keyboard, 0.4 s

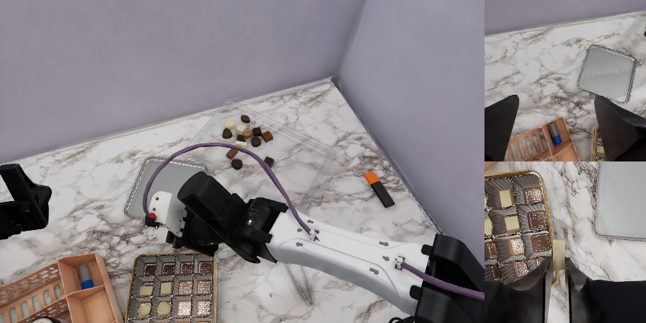R -112 634 200, -71 70 11, 13 -3 99, 13. L -350 429 208, -13 42 90, 99 -1 15, 87. Camera 765, 0 85 53, 100 0 0

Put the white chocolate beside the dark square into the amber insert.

R> a9 f3 s45 q5 l1 x13
